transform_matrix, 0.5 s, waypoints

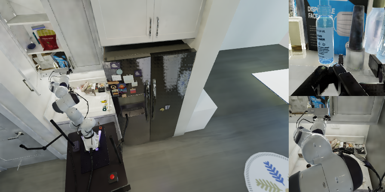R 657 67 557, 100 -5 -5, -5 -100 0, 46. Camera -940 -346 1503, 65 -24 -72, -34 -94 0
matrix: 0.054 -0.052 0.997 0.657 0.000 -0.999 -0.052 0.067 0.999 0.002 -0.054 0.557; gripper: 0.046

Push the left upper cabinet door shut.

matrix: 0.078 0.043 0.996 0.539 0.318 -0.948 0.016 0.089 0.945 0.316 -0.088 0.591; gripper: 0.000
